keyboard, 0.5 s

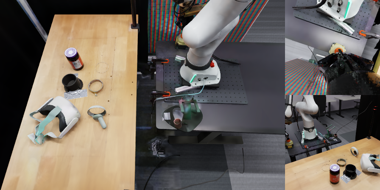R 251 816 831, 9 95 -29, -96 1 -29, 0. Camera 904, -1 89 45, 100 1 0

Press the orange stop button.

> a8 r88 w26 z52
